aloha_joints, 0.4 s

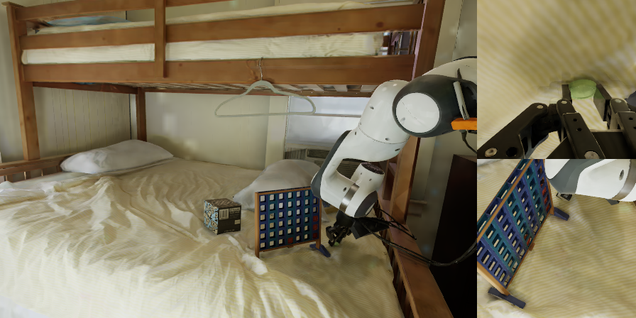R joints 5 47 -28 -110 76 167 -65, 589 -319 122, 34 -20 -92, 33 94 -8, 30. Camera 193 593 609, 70 -68 -20, -69 -72 4
[0.081, 0.824, -0.487, -1.914, 1.332, 2.921, -1.141, 0.34]

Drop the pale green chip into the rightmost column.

[0.127, 0.765, -0.574, -1.965, 1.246, 2.796, -0.840, 0.00]
